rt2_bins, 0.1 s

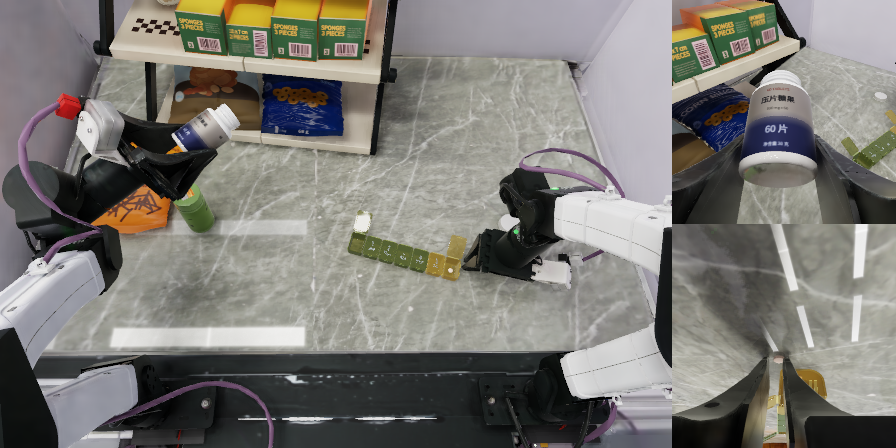R 235 -238 13, 1 5 -100, -97 25 0, 12. L 323 214 271, 61 -77 16, -79 -62 1, 50. Camera -52 32 755, 45 -2 -89, -1 -100 2

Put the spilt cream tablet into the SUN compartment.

0 128 128 127 128 128 128 221 128 128 128 128 128 128 231
